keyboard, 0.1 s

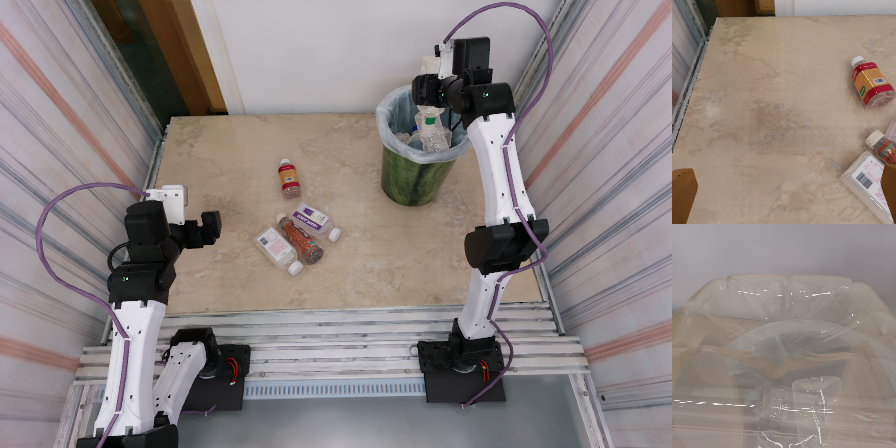R 220 595 690, -15 57 81, 99 5 14, 55. L -321 705 413, -5 57 82, 100 0 5, 92. Camera 969, 0 87 49, 100 0 0

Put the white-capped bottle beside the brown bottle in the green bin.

R> a3 f17 s2 k3 j1 x41
